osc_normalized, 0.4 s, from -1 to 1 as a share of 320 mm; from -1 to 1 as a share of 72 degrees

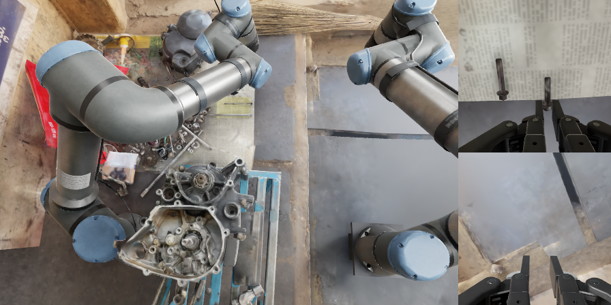R 559 -335 122, 0 0 -100, -89 45 0, 22. L 624 12 37, 0 -20 -98, 100 -1 1, 11. Camera 44 44 989, 25 4 -97, 5 -100 -3

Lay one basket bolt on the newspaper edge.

[0.000, 0.000, 0.000, 0.000, 0.000, 0.000, 0.50, -0.001, -0.001, -0.037, 0.000, 0.000, 0.000, 0.99]
